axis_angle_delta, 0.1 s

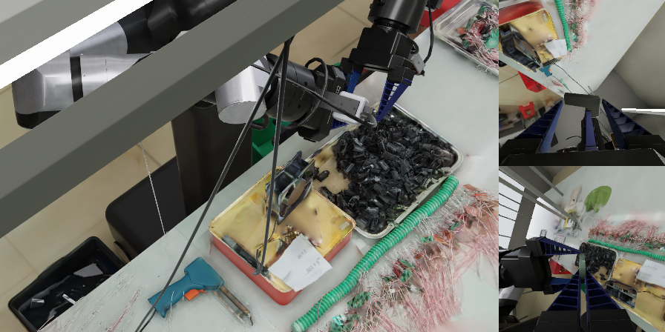R 349 -37 413, 33 71 -63, 33 -71 -62, 9. L 344 -3 393, 34 -71 -62, 88 1 47, 81. Camera 717 -630 1227, -42 40 -82, 69 72 0

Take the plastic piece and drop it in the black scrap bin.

right gripper: 0.0
left position: -0.7 1.3 1.1; rotation: 0.08 0.97 -0.24 0.3; gripper: 8.2
